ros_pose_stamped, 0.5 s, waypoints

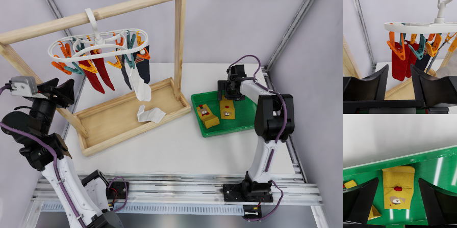R 478 -280 40, 50 -2 -87, 0 -100 2, 86. L 263 367 420, 97 -9 24, -10 -99 4, 44. Camera -121 8 864, 51 2 -86, 2 -100 -1
right_pose: {position: {x: 0.4777, y: -0.2798, z: 0.0396}, orientation: {x: 0.966, y: 0.004, z: 0.258, w: 0.011}}
right_gripper: {position: 0.0859}
left_pose: {position: {x: 0.2634, y: 0.3674, z: 0.4201}, orientation: {x: 0.617, y: -0.016, z: 0.785, w: 0.053}}
left_gripper: {position: 0.0445}

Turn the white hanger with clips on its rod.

right_pose: {position: {x: 0.4742, y: -0.2801, z: 0.0238}, orientation: {x: 0.966, y: 0.004, z: 0.259, w: 0.010}}
right_gripper: {position: 0.0867}
left_pose: {position: {x: 0.2878, y: 0.3729, z: 0.4386}, orientation: {x: 0.610, y: -0.018, z: 0.791, w: 0.036}}
left_gripper: {position: 0.0475}
